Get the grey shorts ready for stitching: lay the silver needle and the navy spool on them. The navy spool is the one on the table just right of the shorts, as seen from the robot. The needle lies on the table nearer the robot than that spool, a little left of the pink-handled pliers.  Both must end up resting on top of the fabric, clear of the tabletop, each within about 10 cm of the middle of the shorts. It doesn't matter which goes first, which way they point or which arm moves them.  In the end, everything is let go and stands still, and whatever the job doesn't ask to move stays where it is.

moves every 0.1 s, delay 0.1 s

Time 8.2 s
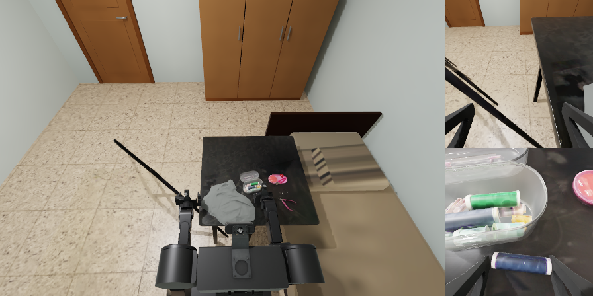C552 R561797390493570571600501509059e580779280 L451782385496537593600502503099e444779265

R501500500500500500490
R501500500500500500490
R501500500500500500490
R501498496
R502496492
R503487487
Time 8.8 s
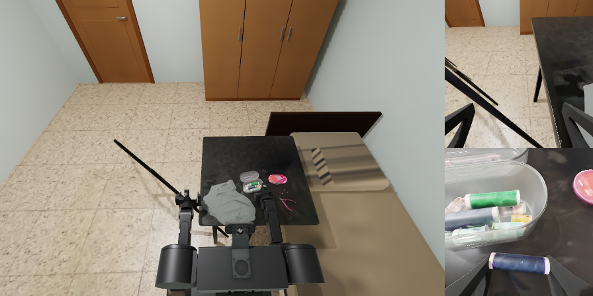C552 R562797389493570571600500510059e581779280 L451782385496537593600502503099e444779265

R503480481
R503467478501495499490
R502459475500491499490
R489458482500487497490
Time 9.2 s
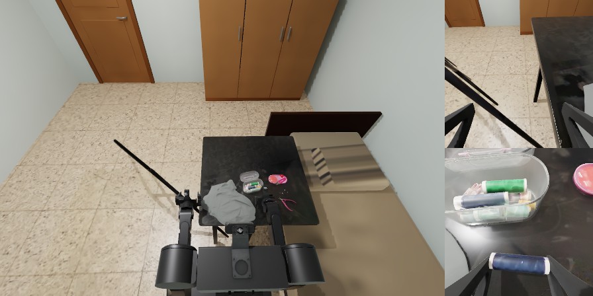C552 R562789380488574566598501517059e584778277 L451782385496537593600502503099e444779265

R470463488498484497490
R458477498498484498490
R457484508501485499490
R461494507498487500490
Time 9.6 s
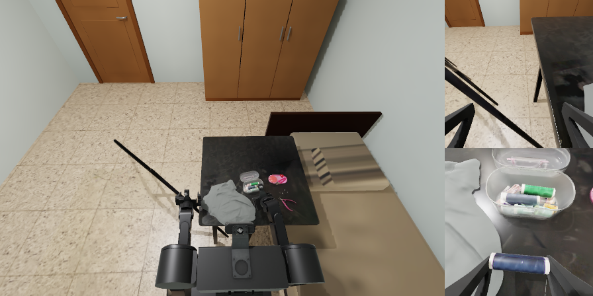C552 R551780377479578559593497538059e587777282 L451782385496537593600502503099e444779265

R460499506496487500490
R458500507496487499490e498496530
R460500507497487499490e499494531
R461500506497486498490
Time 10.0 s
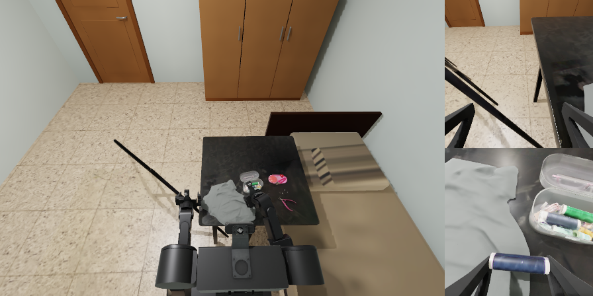C552 R537780378470581551586498552059e585776291 L451782385496537593600502503099e444779265

R464502506496488498490
R465501506497489499490
R461500505496489500490e494491531
R461501505496489499490e496489534
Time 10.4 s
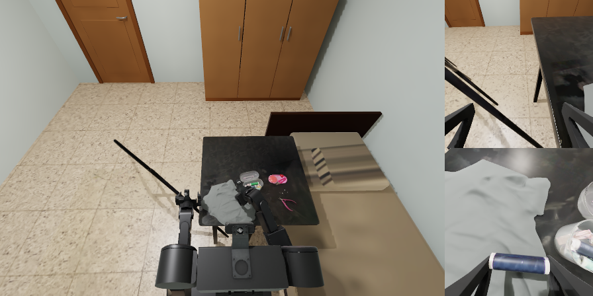C552 R524781380465584542576499565059e583774301 L451782385496537593600502503099e444779265

R473500505499491498490
R478505504499497500490
R475509502
R475508500e491497510
